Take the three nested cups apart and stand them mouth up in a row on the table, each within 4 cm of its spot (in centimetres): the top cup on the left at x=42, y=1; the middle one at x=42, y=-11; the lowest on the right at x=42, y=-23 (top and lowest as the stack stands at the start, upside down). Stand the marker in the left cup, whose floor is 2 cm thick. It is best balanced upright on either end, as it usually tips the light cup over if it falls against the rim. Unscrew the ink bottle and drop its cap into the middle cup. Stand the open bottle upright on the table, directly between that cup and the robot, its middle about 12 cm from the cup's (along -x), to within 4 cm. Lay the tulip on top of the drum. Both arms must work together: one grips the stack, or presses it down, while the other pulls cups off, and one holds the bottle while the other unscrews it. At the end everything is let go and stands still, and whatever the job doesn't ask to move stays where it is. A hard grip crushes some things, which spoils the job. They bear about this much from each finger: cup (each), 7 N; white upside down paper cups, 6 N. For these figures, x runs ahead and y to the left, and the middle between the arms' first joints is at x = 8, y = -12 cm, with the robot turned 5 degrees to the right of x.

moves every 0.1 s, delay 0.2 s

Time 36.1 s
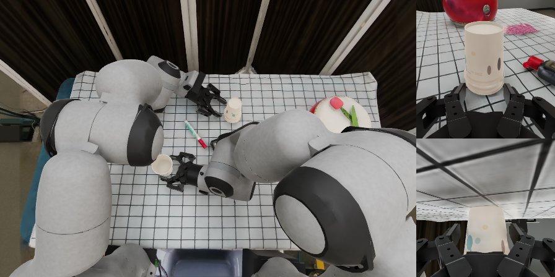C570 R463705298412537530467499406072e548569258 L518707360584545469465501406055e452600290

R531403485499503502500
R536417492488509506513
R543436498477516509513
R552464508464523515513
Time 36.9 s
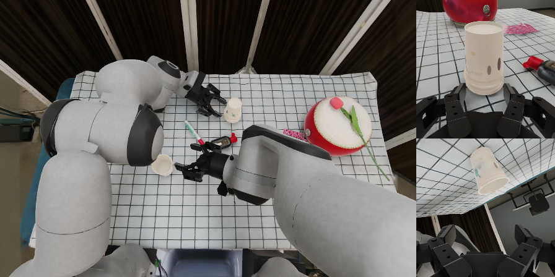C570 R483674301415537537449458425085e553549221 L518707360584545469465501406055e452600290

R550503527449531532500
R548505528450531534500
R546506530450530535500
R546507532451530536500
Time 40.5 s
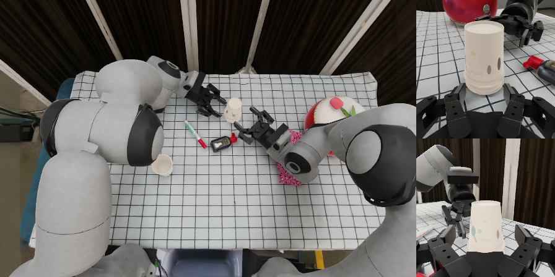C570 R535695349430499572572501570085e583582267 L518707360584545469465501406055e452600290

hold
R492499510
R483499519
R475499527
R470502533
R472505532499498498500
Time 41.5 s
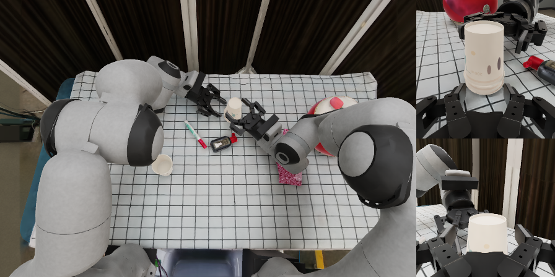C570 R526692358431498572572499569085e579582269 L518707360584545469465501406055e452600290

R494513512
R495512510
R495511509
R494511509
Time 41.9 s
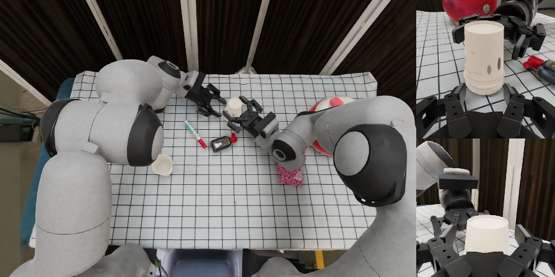C570 R525692360431498572572499569085e579583270 L518707360584545469465501406055e452600290

R494511508
R495510508
R496507506
R499505503
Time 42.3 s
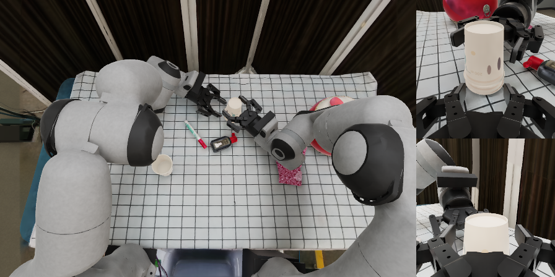C570 R524693361430499572572500570085e578584270 L518707360584545469465501406055e452600290

R501502501
R503500499
R503498498
R501497498
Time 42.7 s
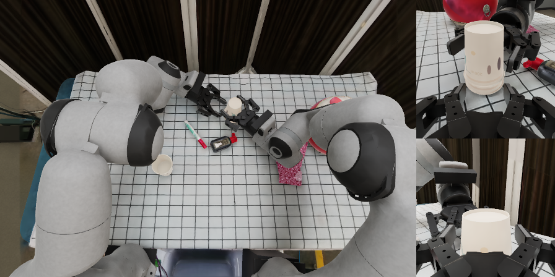C570 R523696362430500571571501570085e578586272 L518707360584545469465501406055e452600290

R500497498
R499496498
R499496498
R500496498500500500471
R500496498500500500471
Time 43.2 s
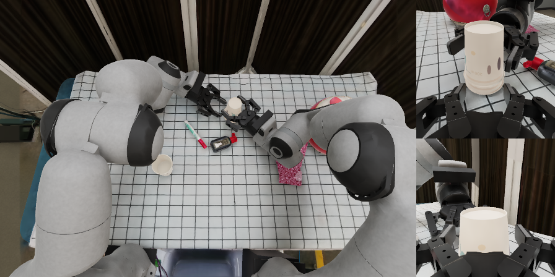C570 R523696362430500571571501570085e578586272 L518707360584545469465501406055e452600290

R500496498500500500472
R500497498500500500487
R500497498
R500497498
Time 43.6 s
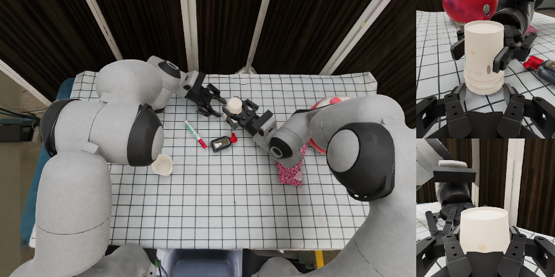C570 R523696362430500571571501570056e578586272 L518707360584545469465501406055e452600290

R500497498
R500498498
R500499497
R500500498
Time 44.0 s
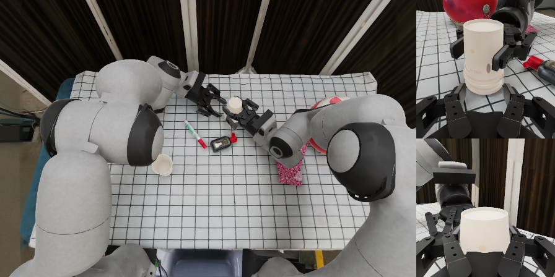C570 R523695363430500571571501570056e578586272 L518707360584545469465501406055e452600290

hold
hold
hold
hold
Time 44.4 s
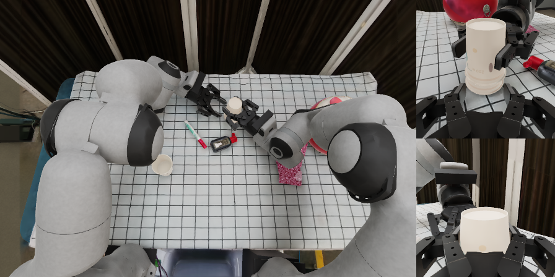C570 R523695362430500571571501570056e577585271 L518707360584545469465501406055e452600290

hold
R501493501
R501486501
R500481500 L504501499
R500478499 L508502498
R499481498 L512503497
R499486498 L514502496
R498490498 L514502497
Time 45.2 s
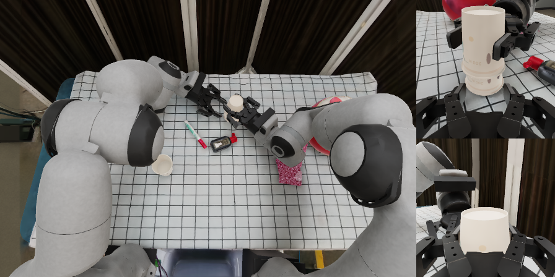C570 R524689362430499571571500570056e577582269 L519708359583546469465501406055e453600289

R498493499 L512501498
R498494499 L509501499
R498494500 L507501500
R499493500 L505501501
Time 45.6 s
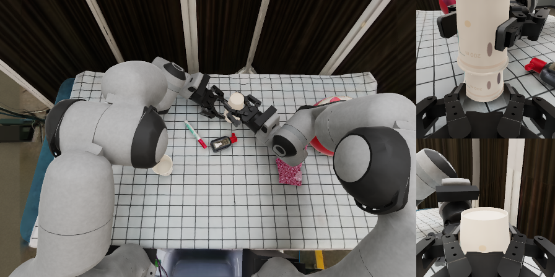C570 R524686362430499571571500570056e576579267 L522708358583546468464501407055e454600289

R499493500 L505502501
R499480500 L505502501
R499468500 L505502501
R508459490 L505502501
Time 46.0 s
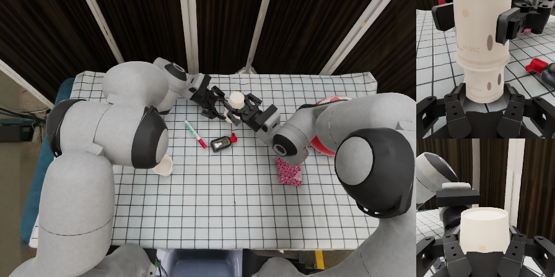C570 R523684362430499571571500570056e575576265 L522709358583546469464501407055e454600289

R518455479 L505502502
R529465462502499494500 L504502502
R536478447505498489500 L502502502
R519493444515495476500 L501502502
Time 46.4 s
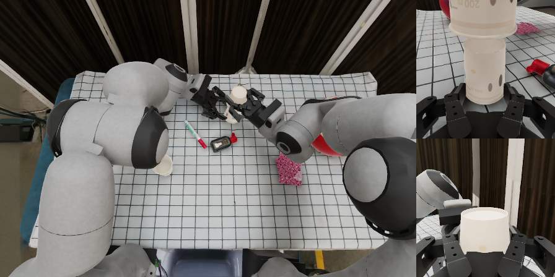C570 R526672360430498572572500570056e574569258 L523709358583546469465501406055e454600289

R500502446525492464500 L500502502
R478506452533488456500 L499502502
R465508457538484451500 L499502502
R461510461540482449500 L493496504500500500515
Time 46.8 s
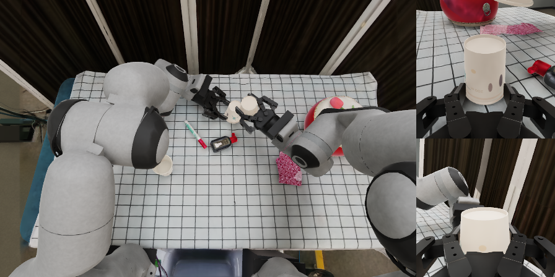C570 R531670347429504570567473569056e573562249 L524709358584546469465501406055e454600289

R460510463542481449500 L487491507500500500515
R462509463544480450500 L482487509500500500513
R463509462545478451500 L479483509
R464509462547477453500 L479481506
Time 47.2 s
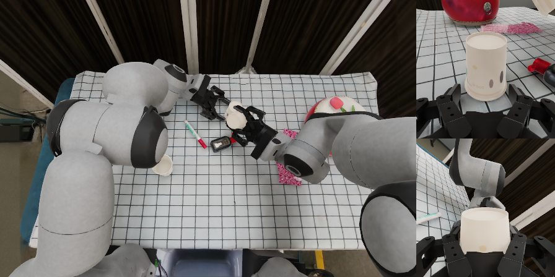C570 R520674336424514563531422554056e568558244 L522709359584546470466501406069e454600289

R464509462548476454500 L480481502
R463508463549475456500 L483483499499503501500
R463509463550475457500 L486486496499504502500
R463508465551474459500 L490489494499504502500
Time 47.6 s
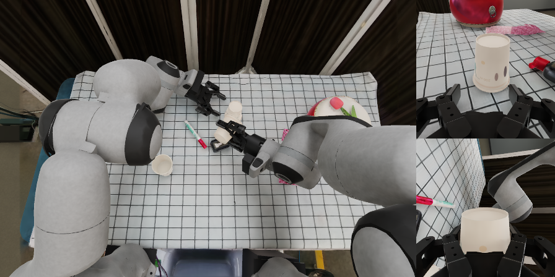C570 R509677325420522555481403512056e563556240 L517706363585544473469502405070e451600290

R464508465551474460500 L492491493499504502500
R464508466552473462500 L494492492499504502500
R464507466553473463500 L494492492499504502500
R466510468551473467500 L494492492499504502500
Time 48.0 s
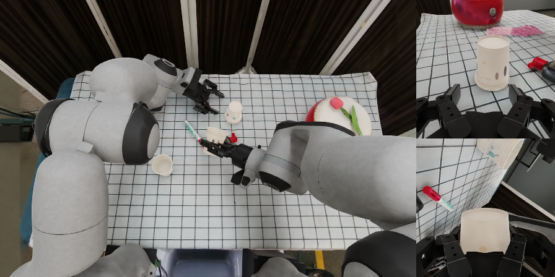C570 R499681314417529548449426456056e558554237 L516705363586544473469502405070e450599290

R468513470548474470500 L494492492499504502500
R475524477537479476500 L494493493499504502500
R481534484528484482500 L496495495499502502500
R487547492517490489500 L498498496
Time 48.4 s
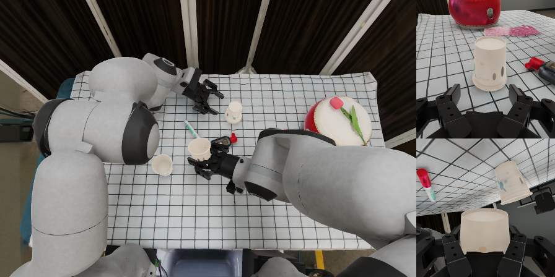C570 R489684304416534542449477417056e555554235 L515704362585545471467502406070e450599289

R491560498509494494500 L500500497
R493559503504497497500 L501502497
R493553508 L501503497
R493541511 L501502499
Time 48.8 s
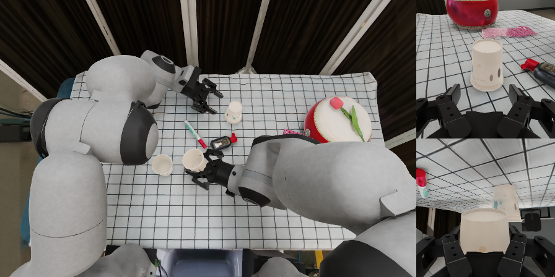C570 R487692298416537540456499410056e553556240 L514702362584545470466501406070e450597289

R492531511
R492521511
R493515510
R493512509
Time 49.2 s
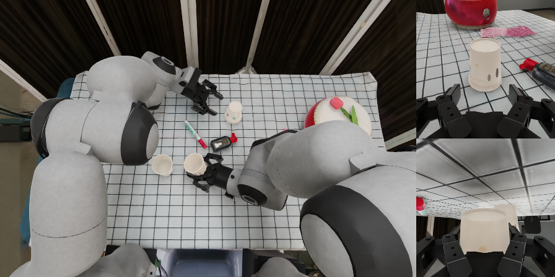C570 R487702299416537540457499410056e553562251 L514703361584545469465500406070e450597289

R494511508
R494511508
R494511507
R494511506
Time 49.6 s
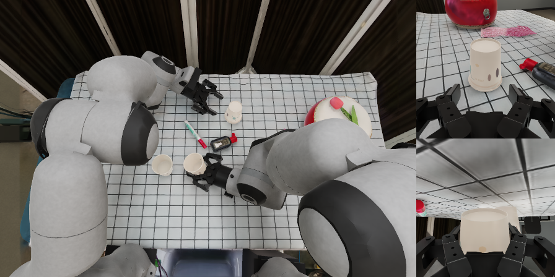C570 R487703299416537540457499410056e553564253 L514703361584546469465501406070e450597289

R495510504
R497508501
R499504500
hold
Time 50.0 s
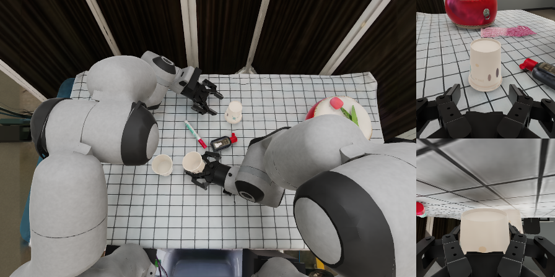C570 R486705301416536540457500410056e553566255 L514703361584546469465501406070e450597289

R501496499
R502495499
R502496499
R502496499
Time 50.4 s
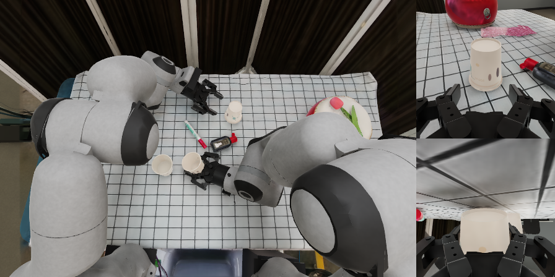C570 R485706301416536540457500410056e553567257 L514703361584546470466501406070e450597289

R502496499
R502496499
R502496499
R502496499
R502496499
R501496499
R501497498
R501498497
R501499497
R500500498
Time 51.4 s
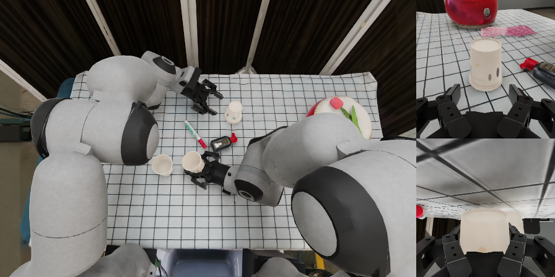C570 R485705301416536540457501410056e553566256 L514703361584546470466501406070e450597289

hold
hold
hold
hold
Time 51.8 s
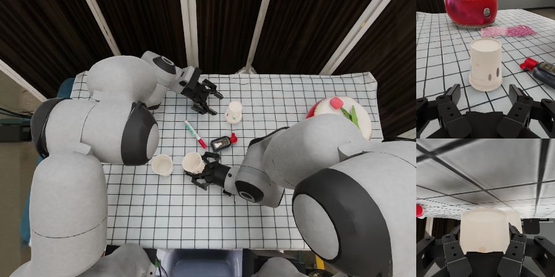C570 R486705301416536540457501410056e553566256 L514703361584546470466501406070e450597289

R499500501499500501516
R499500501500500500516
R499500501500500500515
R499500501
R499500501
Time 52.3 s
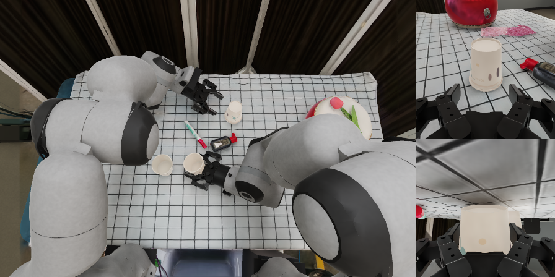C570 R486705301416536540457500410070e553566256 L514703361584546470466501406070e450597289

R499500501
R499500501
R499500501
R499500501
R499501500
R499501501
R506500498 L495473502
R512499495 L489446504
R522495490 L483421505
R531491486 L477404502498501501500
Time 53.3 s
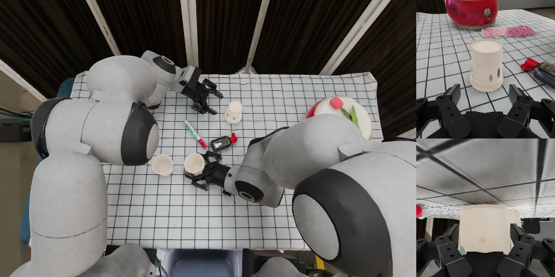C570 R486705301416536540457500410072e553566255 L514700363584546471466502406070e449595288

R541484480 L476416488490503511500
R546478477 L478437473483506521500
R542457477 L487469457476506536500
R536440478 L495493448472506548500
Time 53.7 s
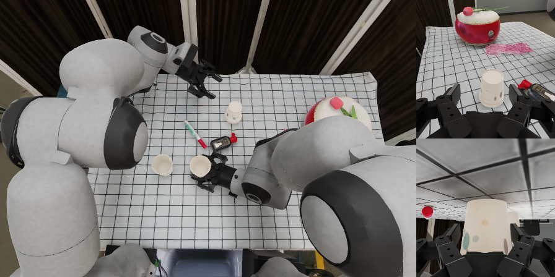C570 R494704298416538540457501410072e556562251 L510675365581549468466495406070e449585283

R530421480499499503500 L502507445475503556500
R526409481498498502500 L504511447480501560500
R539418481489494500477 L501510449490497561500
R552432480480491497477 L496507450497495562500
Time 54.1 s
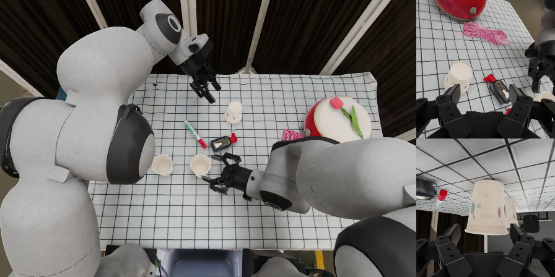C570 R503688295415537538458497409072e558554232 L511674351549571449476455414070e456579276

R569453481469492491477 L492504452507492559500
R579469483462494485492 L490503452514490557500
R582480485459501476500 L489503452523489551500
R581484487459505470500 L488503450529488547500
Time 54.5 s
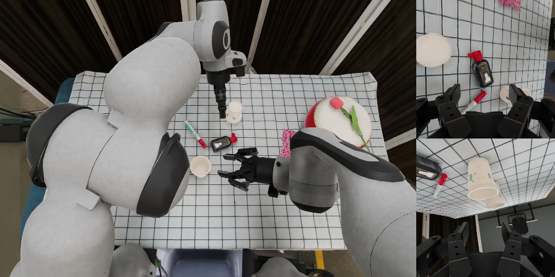C570 R520670290416552519466477409048e558547205 L515678338503587451511451413070e470576267

R580485489462514463500 L486509455530490537500
R579483489467520458500 L484514460528492528500
R576483488476527454500 L481521474519495516500
R574484486483531452500 L477526486511497509500
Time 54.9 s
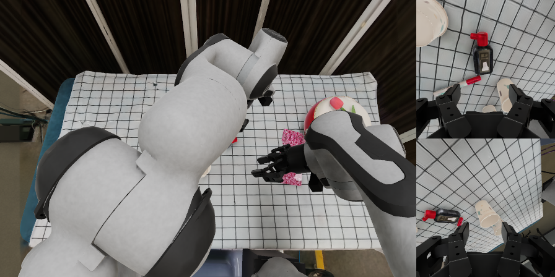C570 R546666288442581499445460427048e554549193 L518681326468592476534488407070e477570254

R565487486491531456500 L476519496505499505500
R558490485496529461500 L476510502502499503500
R543496485499521472500 L481503504502500503500
R532501484500515481500 L486499503502500503500
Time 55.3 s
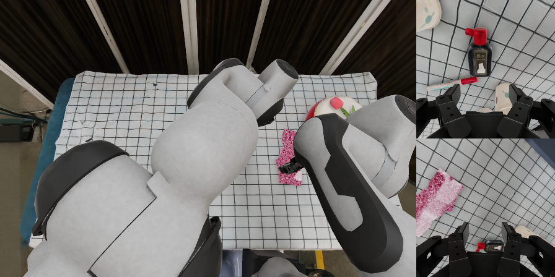C570 R565660288484599500413485454048e544552184 L516688321463591482537497407070e479568249

R520504485499508489500 L488499502502501503500
R514506487499505494500 L488499502501501503500
R509506489498502497500 L488499502501501503500
R507506490498501498500 L489499501
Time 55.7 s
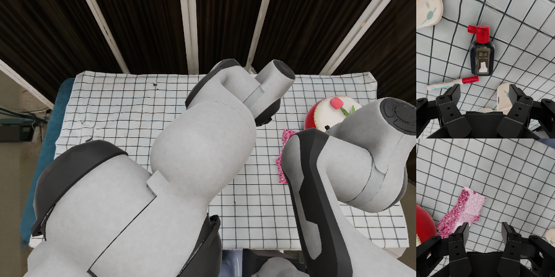C570 R571658287498600503407499464048e537555179 L515689322463591483537498407070e479568249

R506506490497500498500 L491499500
R506506490497500498500 L494499499
R505505491 L497498498
R503503494 L499497498
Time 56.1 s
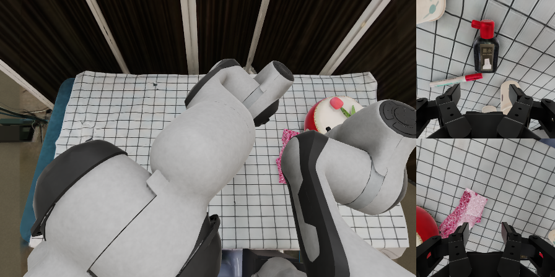C570 R572659286499600502406500465048e537555179 L513689323460590484537499407070e479568249

R501501497 L501497498
L501497499
hold
hold
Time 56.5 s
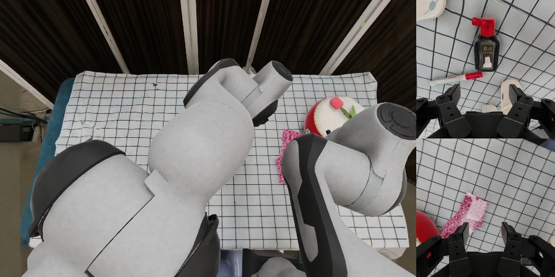C570 R573660285500600501406501466048e536555179 L512688322460590484537499407070e478568249

hold
hold
hold
hold
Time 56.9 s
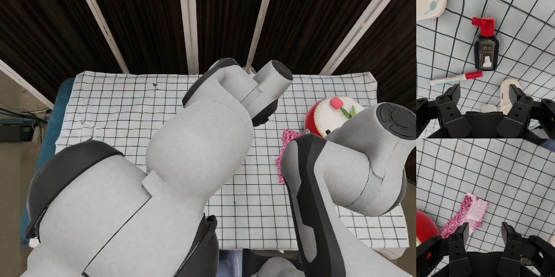C570 R573660285501600501406501465048e536555179 L512688322461590484537499407070e478567249

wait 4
L501517501
L502533501500501500500
L502546501
L502555502500502500500
L502554503
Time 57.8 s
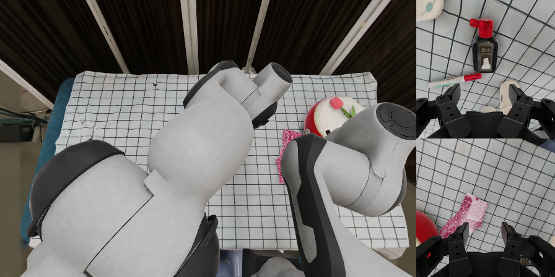C570 R573660284500600500406501465048e536555179 L513691322461591484536499407070e479568249

L502549503
L503537503
L504527504
L505517504
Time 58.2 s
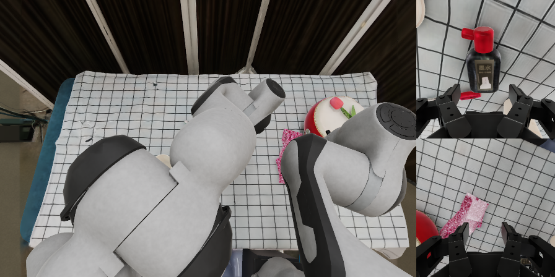C570 R573660284500600500406501465048e536555179 L512706321460590485534500406070e483574253

L505511505
L506507505
L506506505
L506506504
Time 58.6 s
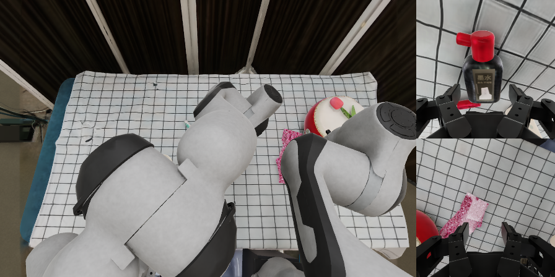C570 R573660285500600500406501465048e536555179 L512709321459590485534500406070e485576254

L506506504
L506506504
L504506503
L503504502
L501502501
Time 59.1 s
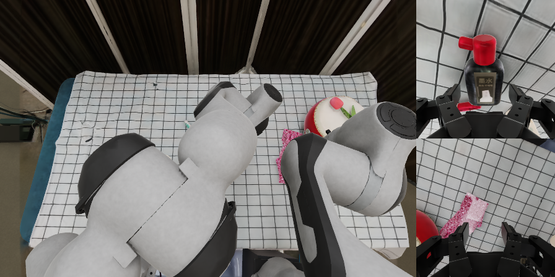C570 R573660285500600500406501465048e536555179 L513710322460591485535500406070e485576254

hold
hold
L499498499
L499498499
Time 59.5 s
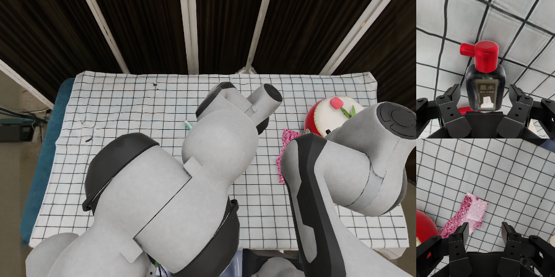C570 R573660285500600500406501465048e536555179 L513711322461591485535500406070e486578255

L499498499
L499498499
L499498499
L499498499
L499498499
L499498499
L499498499
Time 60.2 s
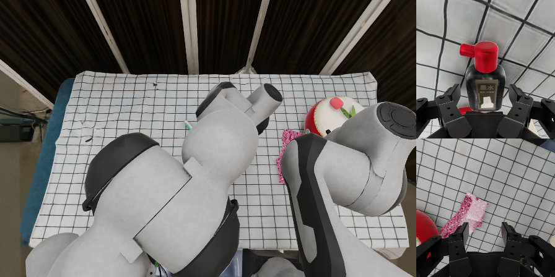C570 R573660285500600500406501465048e536555179 L513711322461591485535499406070e486578255

L499498499
L499498499
L499498499
L499498499
L498498499
L498499498
L498499498
L498500498
L499500498
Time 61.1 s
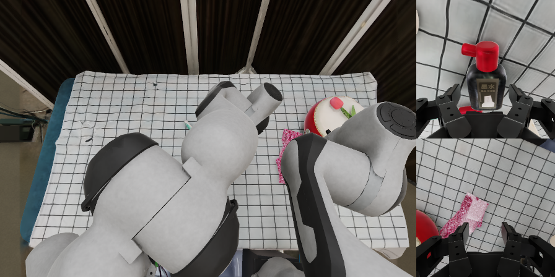C570 R573660285500600500406501465048e536555179 L513711323461591485535499406070e486578255

hold
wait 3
L500500500500500500460
L500500500500500500460
L500500500500500500460
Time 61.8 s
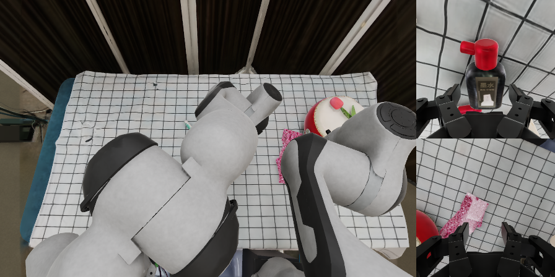C570 R573660285500600500406501465048e536555179 L513711322461591484535499406067e486577255

L500500500500500500460
L500501500500500500460
L500501500500500500460
L501500500500500500460
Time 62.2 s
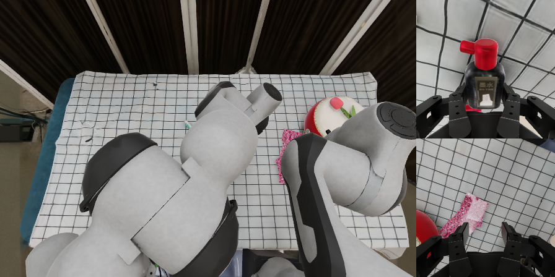C570 R573660285500600500406501465048e536555179 L513711322461591484535499406046e486577255

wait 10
L501472500
L501444500
L501419500
L500404501500501499490
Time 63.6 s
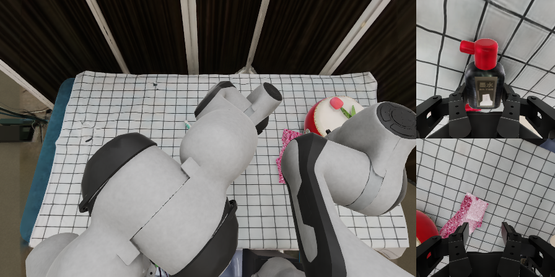C570 R573660285500600500406500466048e536555179 L513709322461590484535498406046e484576254

L494412493493503494490
L488428485485505488490
L482457470475507476490
L479480459467508465490
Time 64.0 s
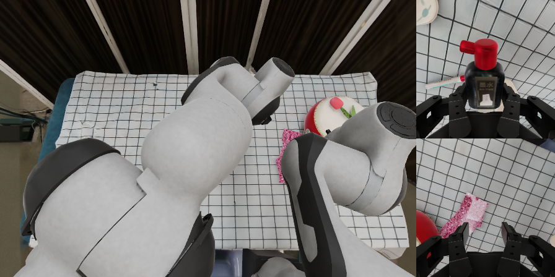C570 R573660285500600500406500466048e536555179 L515680319466591478533489406046e474565249

L475496451468508455490
L473502445472507449490
L473501442482504445490
L475498439489500444490
